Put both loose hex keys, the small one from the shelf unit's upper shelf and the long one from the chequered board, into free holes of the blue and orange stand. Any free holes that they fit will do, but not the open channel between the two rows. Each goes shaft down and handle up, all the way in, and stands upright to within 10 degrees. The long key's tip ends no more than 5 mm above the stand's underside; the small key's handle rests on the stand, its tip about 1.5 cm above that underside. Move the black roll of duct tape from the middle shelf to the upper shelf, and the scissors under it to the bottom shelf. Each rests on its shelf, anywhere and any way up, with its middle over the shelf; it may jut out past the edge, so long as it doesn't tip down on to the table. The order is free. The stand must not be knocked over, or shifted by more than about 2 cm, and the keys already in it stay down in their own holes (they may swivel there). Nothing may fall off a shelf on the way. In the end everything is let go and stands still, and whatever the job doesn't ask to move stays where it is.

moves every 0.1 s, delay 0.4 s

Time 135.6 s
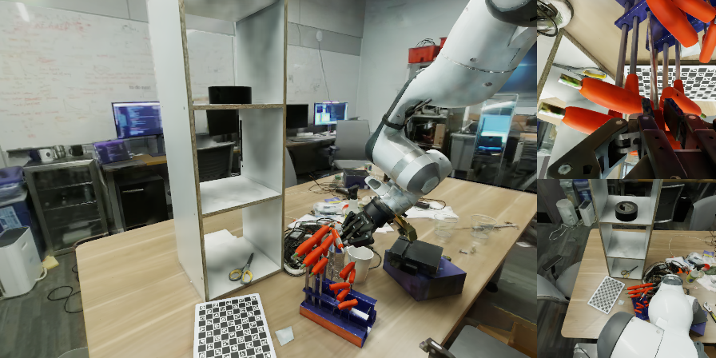C517 R549602415431573505507513401014e591468332

R500504502
R500505503
R500506503
R500506503
R500506503
R500505503
R500505503
R500500500
R500500500
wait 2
R499498501
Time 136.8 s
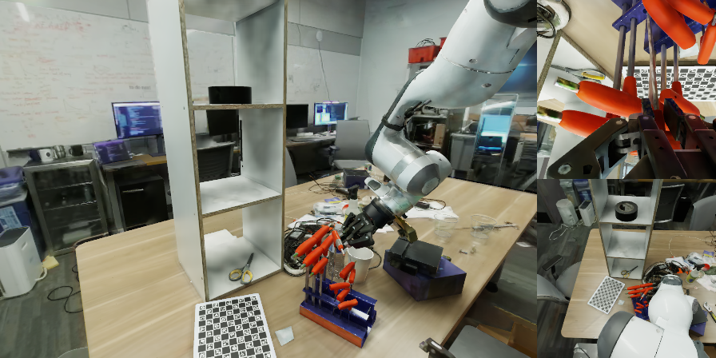C517 R549603414432573504507512401014e590468332

R499498503
R499498504
R498498504
R498498503
R499499502
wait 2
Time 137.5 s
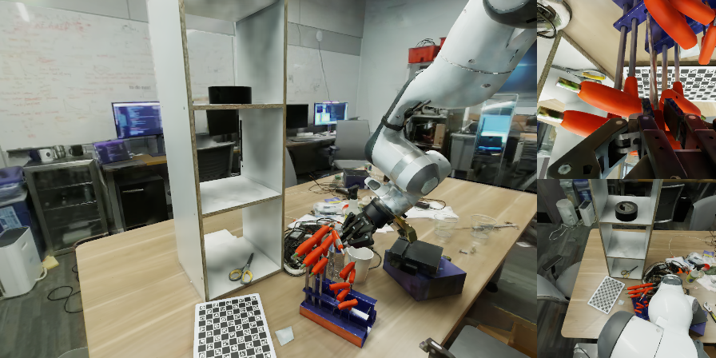C517 R549603415432573505507513401014e590468333

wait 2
R499501500
R499502500
R498503500
R498503500
R498502500
R498501500
hold
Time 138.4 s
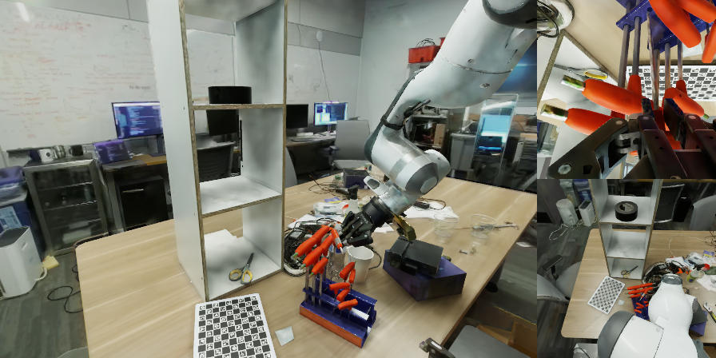C517 R549603415432573505506513401014e590468333

hold
hold
hold
R500501499
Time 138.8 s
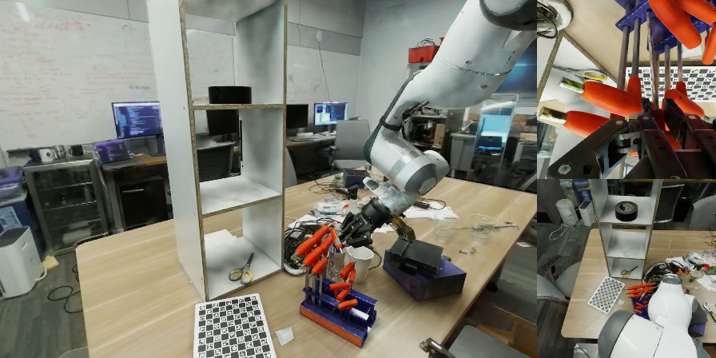C517 R548603415432573504507512401014e590468333

hold
R500502499
R501503499499500500490
R500503500
R500504500
R500504501
R500505501
R499503501
R499502501
hold
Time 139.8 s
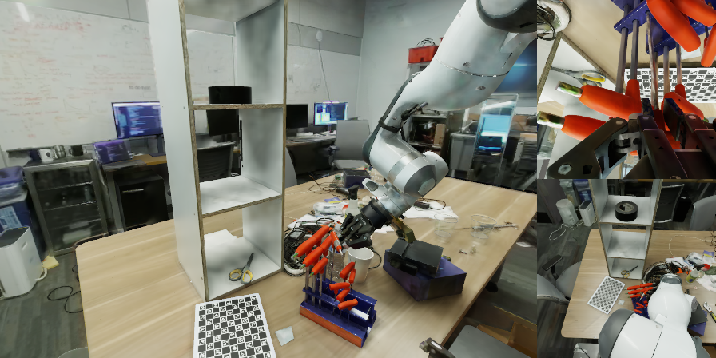C517 R548604415432573504507512401014e589469334

hold
hold
hold
hold
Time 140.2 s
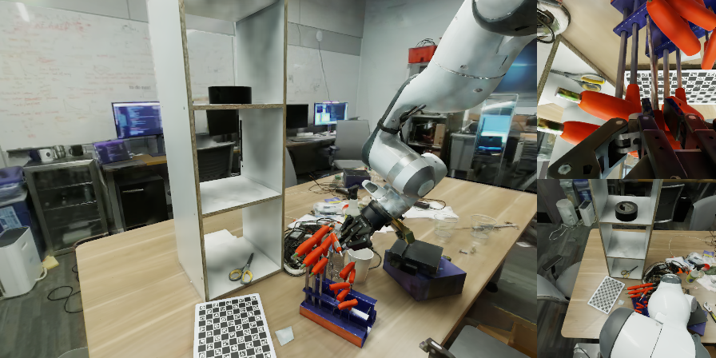C517 R548605415432574504507511401014e589469335

hold
hold
R500500499501500501490
R500500500501502501490
R501501499501503501490
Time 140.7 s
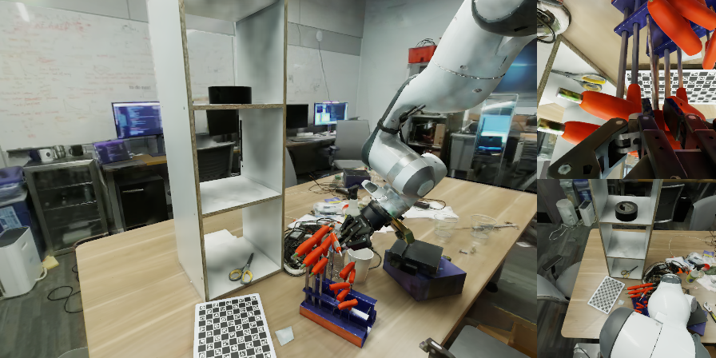C517 R548605416432573504506511401014e589469335

R501501499501504501490
R502501499501505500490
R502501499501505500490
R503501499501505500490
R503501498501505499490
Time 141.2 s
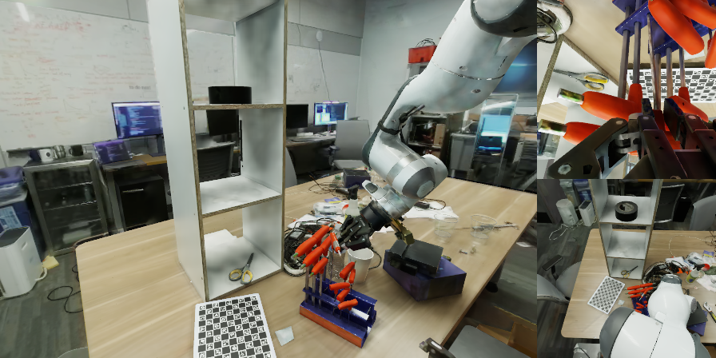C517 R548606416431572505504511401014e589469335

R503501498501505499490
R503501498501506499490
R503501498501506499490
R503501498501506499490
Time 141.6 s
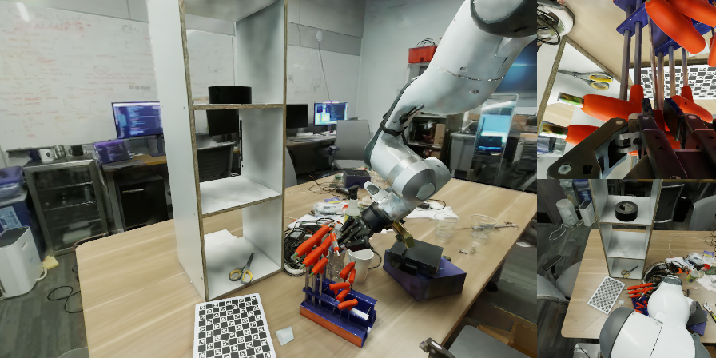C517 R548606416430571508500511401014e589469335

R503501497501505499490
R503501497501505498490
R503501497501505498490
R503501497501505498490
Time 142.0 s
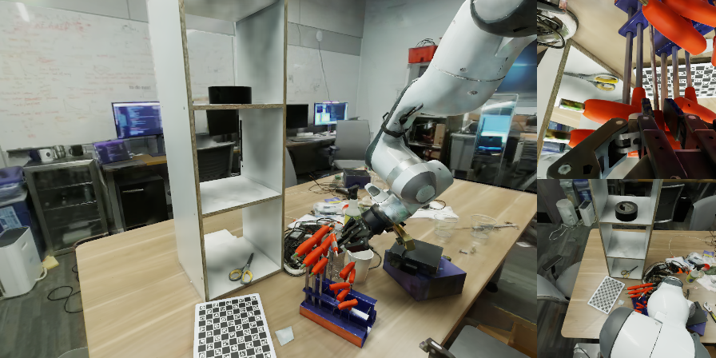C517 R548607416430570512494510401014e589469335

R503500497501505498490
R503500497501506498490
R503500497500506498490
R503500497500506498490
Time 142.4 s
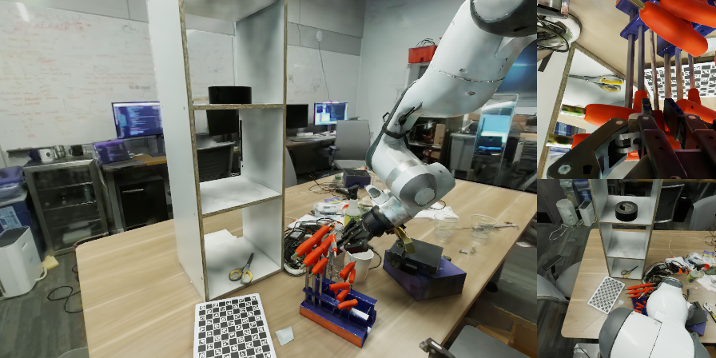C517 R548607417430570515489510401014e588469335

R504500497500505499490
R504500497500505499490
R504502497500505498490
R503505497500505498490
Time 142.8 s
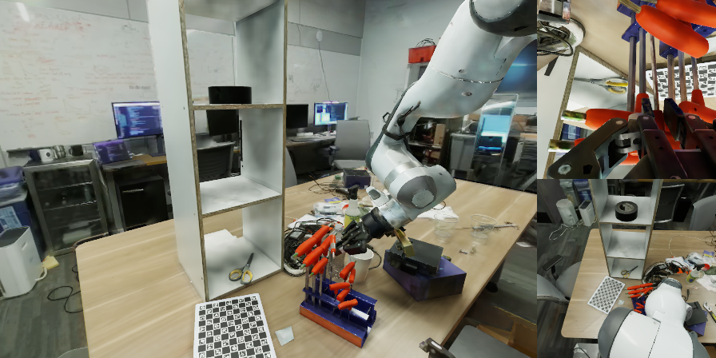C517 R548608417431570518484510402014e588469335

R503505497500504498490
R503508497500503497490
R503509498499503497490
R503509498499502497490
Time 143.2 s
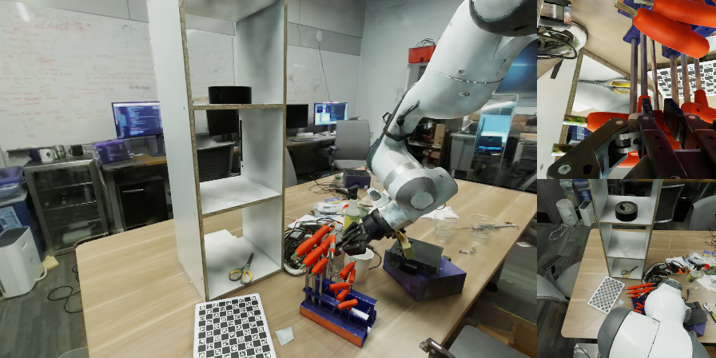C517 R548609417431570521479509403014e588470335

R503510499499501496490
R503511501499501496490
R502509502499501496490
R502507502499501496490
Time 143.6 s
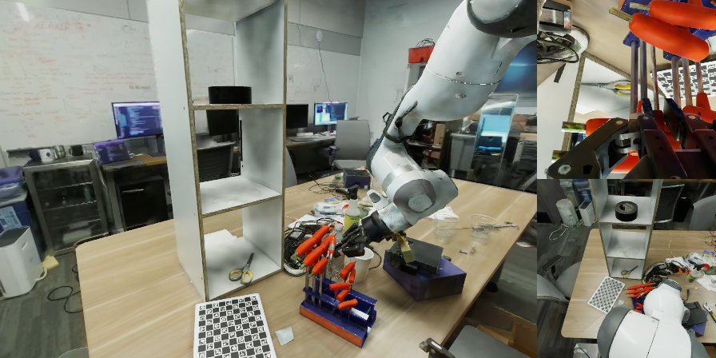C517 R548610417432570523476508403014e587470335

R502505502499501497490
R503503502499501497490
R503502501499501497490
R503502501499501497490
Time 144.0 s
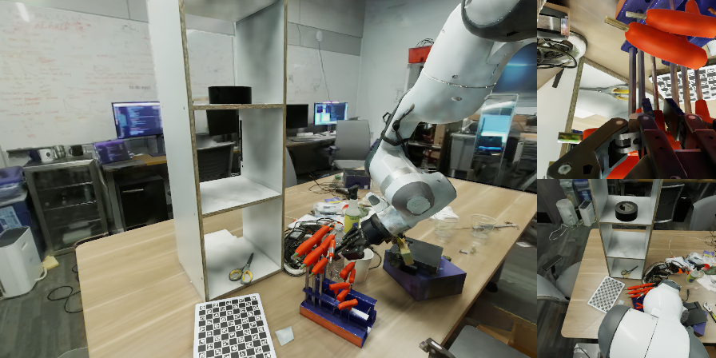C517 R548612417433571522476508403014e586471336

R502502500
R502501500
R502501500
R503501499
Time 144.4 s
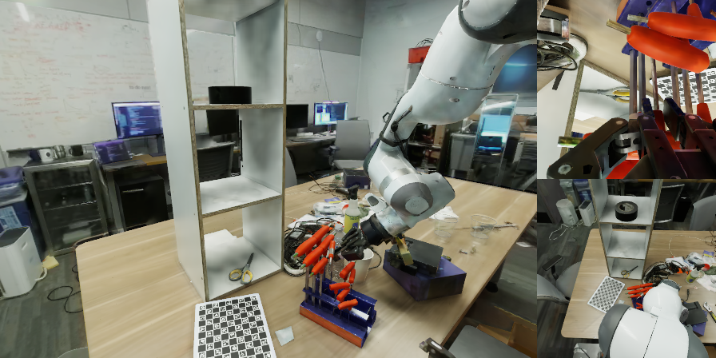C517 R548613417434572522476508403014e586471337

R503501499
R503501499
R503501499
R503501499
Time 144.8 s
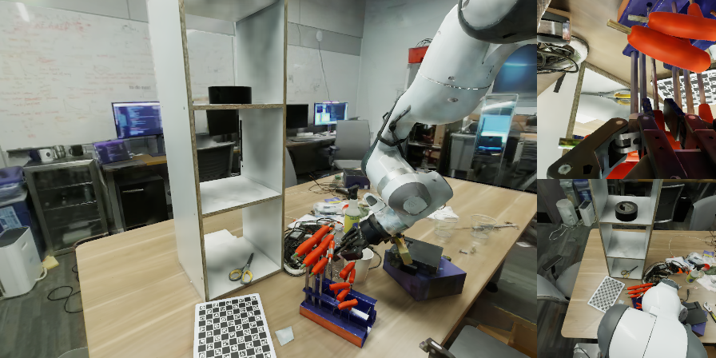C517 R548613417435573522475508403014e586471337

R503500499
R502500499
hold
hold
hold
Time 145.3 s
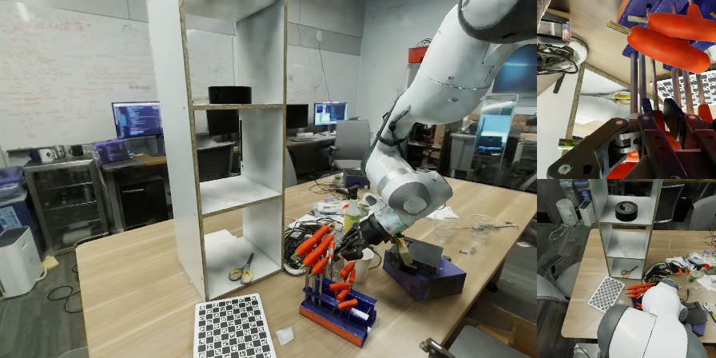C517 R548613417435573522476507403013e586471337

R500501499
R499501499
R499503499
R498504499
R498506499
R498507499
R498508500
R497509501
R496510502
R496510504
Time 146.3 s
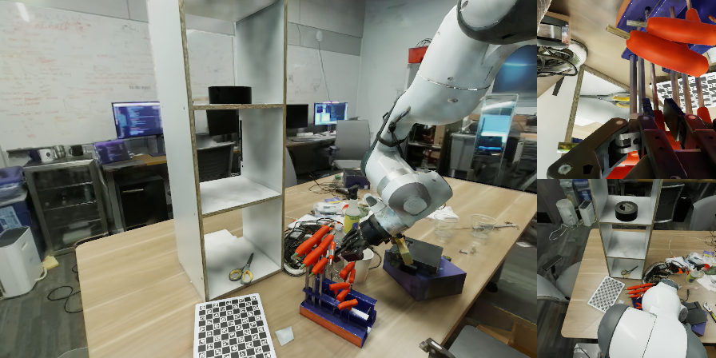C517 R548614417436573521476507403013e585471337

R496512504
R496512504
R500500500500500500490
hold
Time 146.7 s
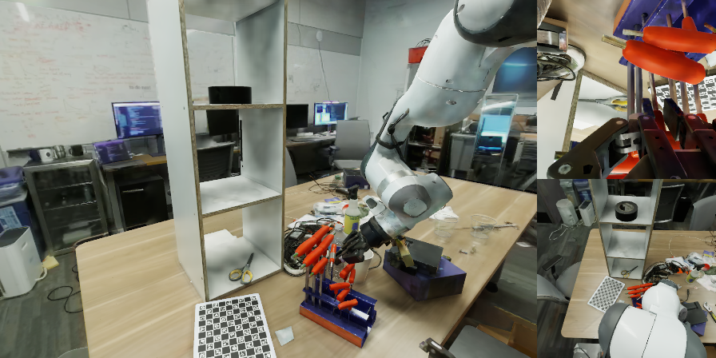C517 R549616416436574521476506403013e585472338

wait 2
R500500501499500500490
R500500502497500500490
R499501503496500501490
R498501504496500501490
R498501505496500502490
R497501505496500502490
R497501504497500502490
R497501503498500502490
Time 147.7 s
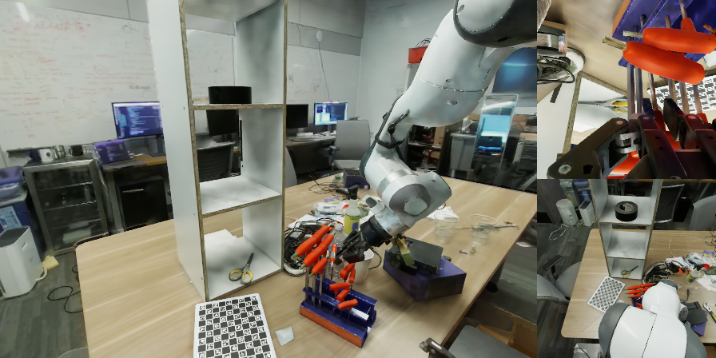C517 R549616417437575519476504403013e585472338

R497501503
R497501503
R497501502
R497500502
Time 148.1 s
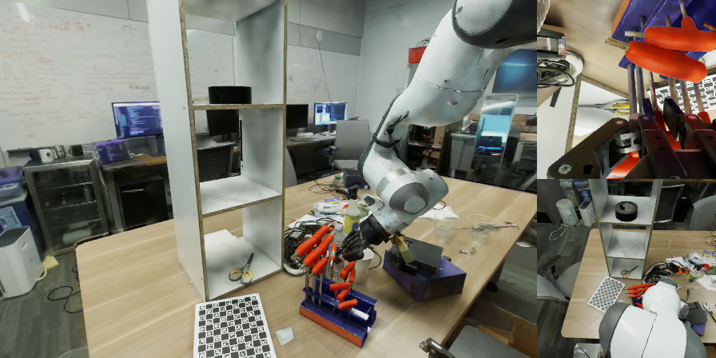C517 R549616417437576517475502403013e585472338

R496499502
R496498502
R496498501
R497498500
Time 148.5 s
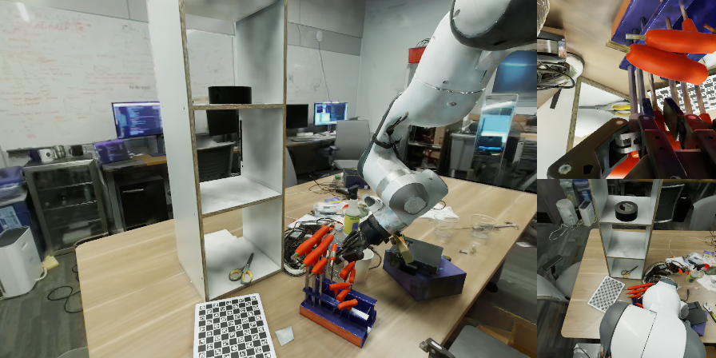C517 R549616417437576517475501403013e585473339

R497497500
R497498500
R497498500
R497498500
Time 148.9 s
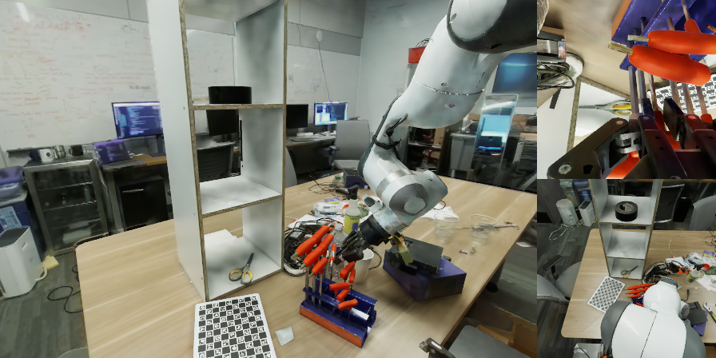C517 R549617418436575516475500403013e584473340

R498498500
R499498500
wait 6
R499501500
R499503500
R499505500
R499507501
R499510501
R499512501
R499513501
R500515502
R501513502
R501512502
R501510502
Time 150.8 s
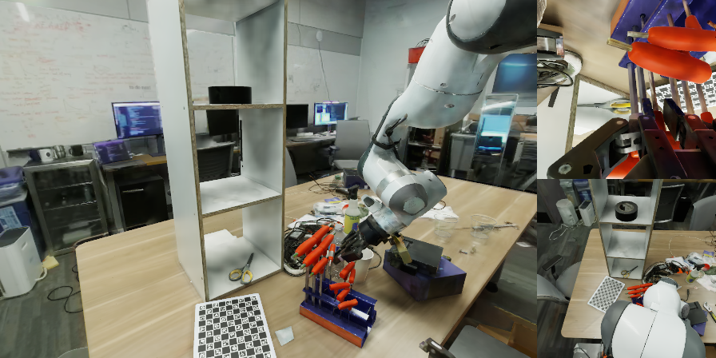C517 R548617418436575516476500403013e584473340

R501509501
R502508501
R502508501
R502508501
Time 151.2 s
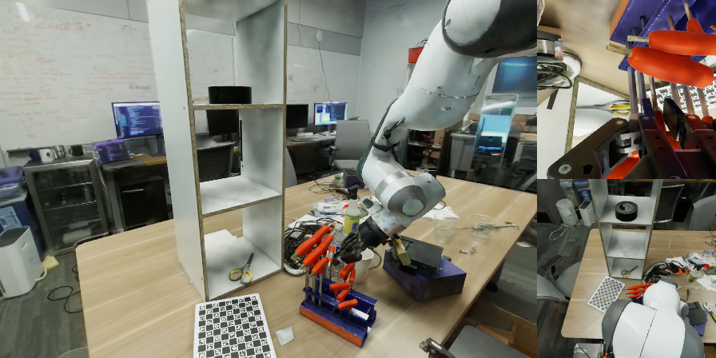C517 R548618418436575516476499403013e584474341

R501506501
R501504501
hold
hold
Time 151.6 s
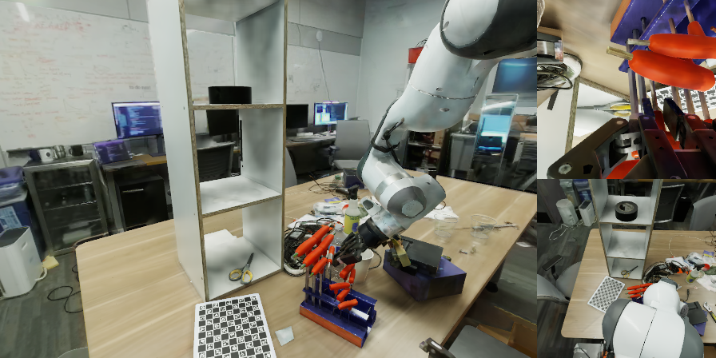C517 R548619418436575516476500403013e583475341

hold
hold
hold
hold
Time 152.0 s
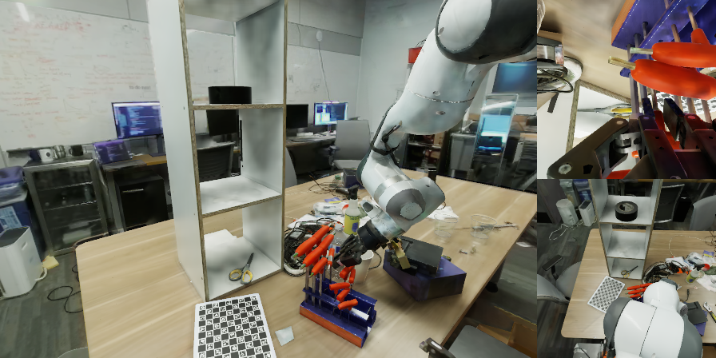C517 R548620418436575516476500403013e583476343

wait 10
R501498500500500500514
R501498500500500500513
R501498500500500500513
R501499499500500500506
hold
hold
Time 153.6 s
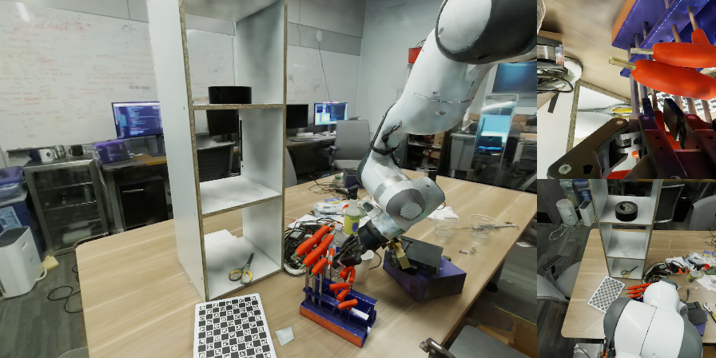C517 R548620418436575516476500403016e583476343

hold
hold
hold
hold
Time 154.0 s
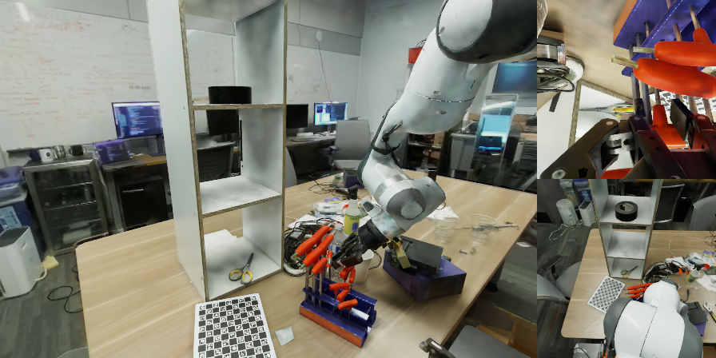C517 R548620419436575517475500403026e583475342

hold
R507492496
R514484495
R520475493
R523468493
R522456491
R520446490
R516443489
R514443489
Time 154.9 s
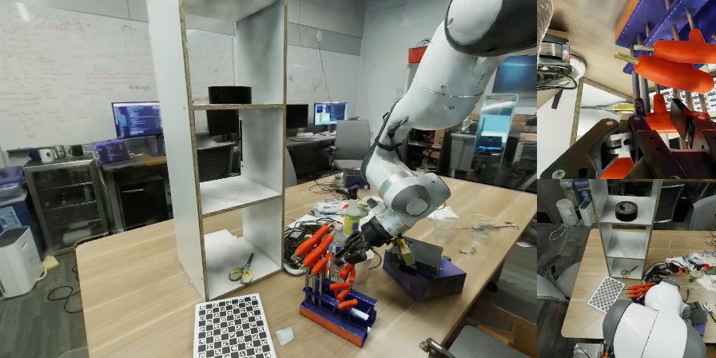C517 R552616418436575517476502403026e585473339

R509460490498500502500
R505478490497500502500
R502493491497500501500
R501502493496500500500
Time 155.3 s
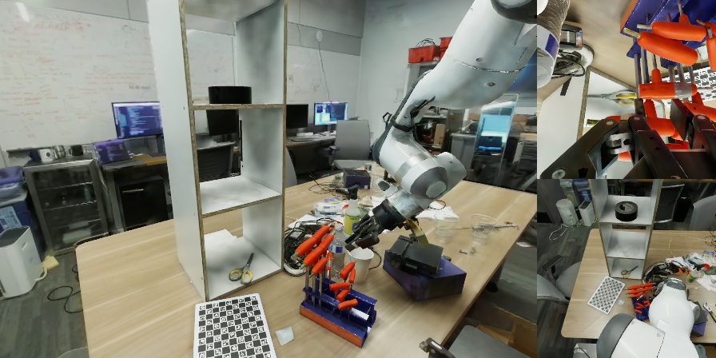C517 R558602418437575518476503403026e592466330

R501504496496500500500
R501503498496500500500
R501502499
R501502501
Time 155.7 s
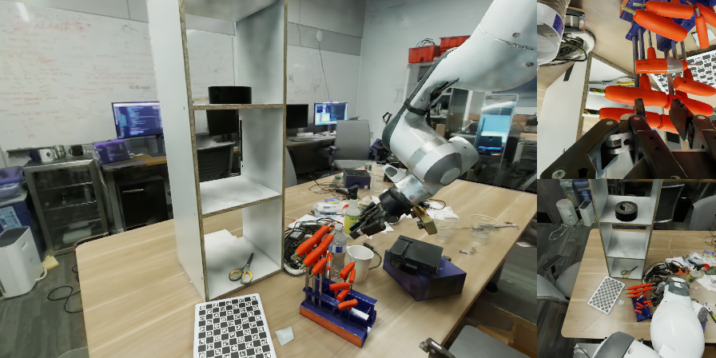C517 R559594416436574518476503403026e597463322

R501501502
R500501503
R500501503
R499501503
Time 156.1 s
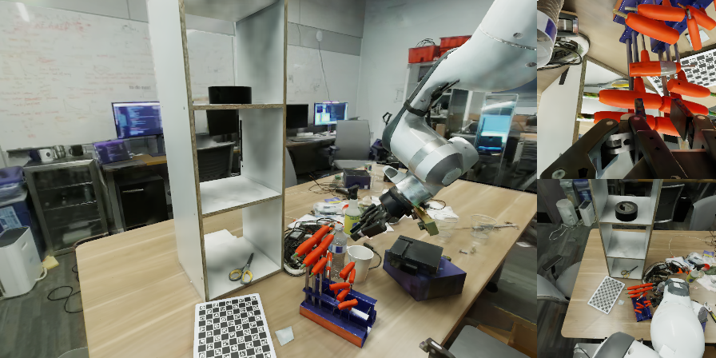C517 R560594415436575516476500403026e597463322

R499502503
R500502502
R500502502
hold
hold
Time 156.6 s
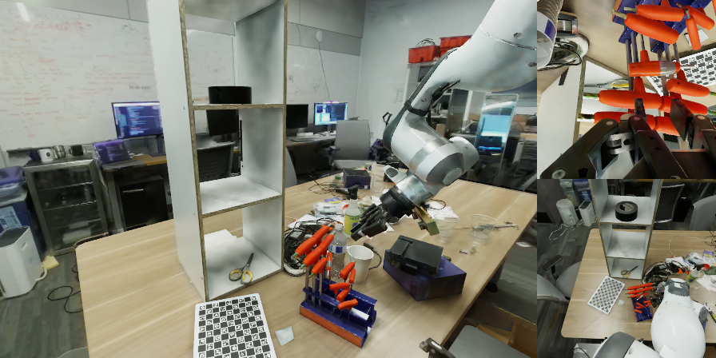C517 R560594415435575516476500403026e597463322

hold
hold
hold
hold
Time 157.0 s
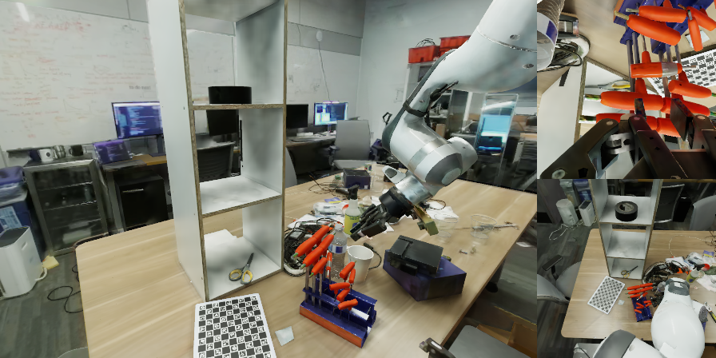C517 R560595416436575516476500403026e596463323

hold
hold
hold
hold
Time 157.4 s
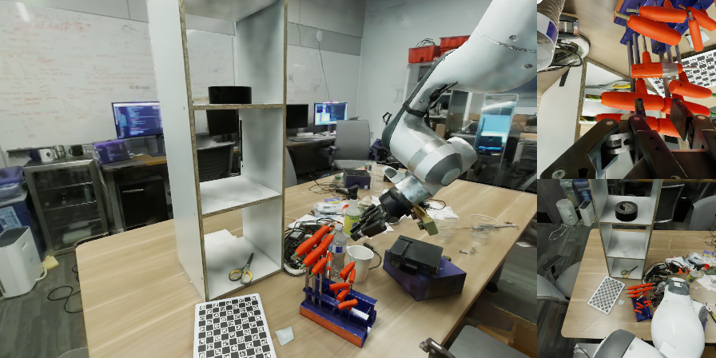C517 R560595416436575516476499403026e596463323

hold
hold
hold
hold
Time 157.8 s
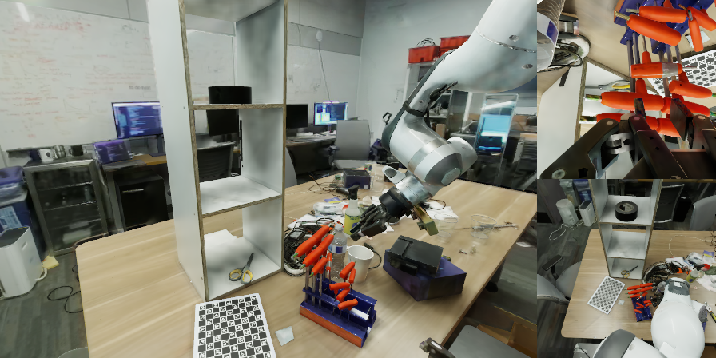C517 R560595416436575516476499403026e596463323

hold
hold
hold
hold
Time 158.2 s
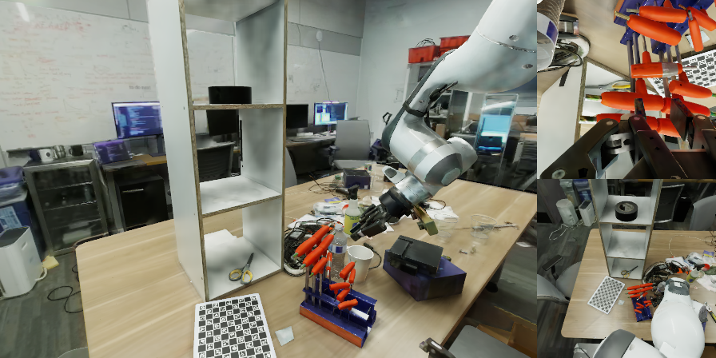C517 R560595416436575516476500403026e596463323

done
